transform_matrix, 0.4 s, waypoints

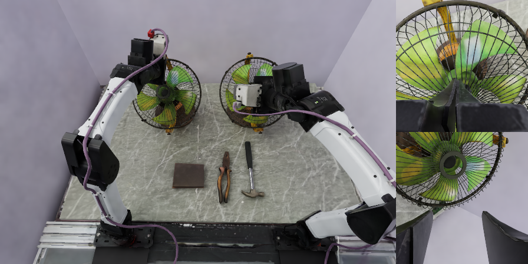R 370 -178 329, 78 23 -58, 60 -1 80, 62. L 497 185 285, 82 -20 -54, -23 -97 0, 0. Camera -162 24 872, 57 4 -82, 2 -100 -3
right matrix: -0.175 0.599 0.782 0.370 0.974 -0.012 0.227 -0.178 0.145 0.801 -0.581 0.329; gripper: 0.062
left matrix: 0.528 -0.234 0.817 0.497 -0.123 -0.972 -0.199 0.185 0.840 0.004 -0.542 0.285; gripper: 0.000

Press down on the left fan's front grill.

right matrix: -0.162 0.589 0.792 0.359 0.978 -0.015 0.210 -0.183 0.135 0.808 -0.574 0.334
left matrix: 0.597 -0.233 0.768 0.494 -0.138 -0.972 -0.188 0.186 0.791 0.006 -0.612 0.254
